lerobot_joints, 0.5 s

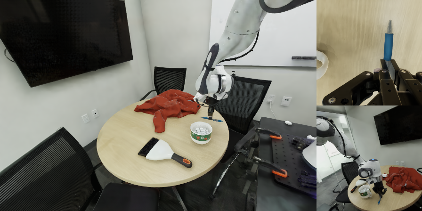R joints 8 36 -25 -131 45 158 118, 459 -195 49, 0 3 -100, 8 -100 -3, 10. Camera 295 570 570, 54 -69 -47, -82 -56 -11
{"j1.pos": 7.5, "j2.pos": 36.2, "j3.pos": -25.2, "j4.pos": -130.6, "j5.pos": 44.8, "j6.pos": 157.8, "j7.pos": 117.9, "grip.pos": 12}

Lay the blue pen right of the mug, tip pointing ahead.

{"j1.pos": 6.9, "j2.pos": 41.6, "j3.pos": -24.0, "j4.pos": -127.4, "j5.pos": 48.3, "j6.pos": 159.7, "j7.pos": 120.8, "grip.pos": 1}
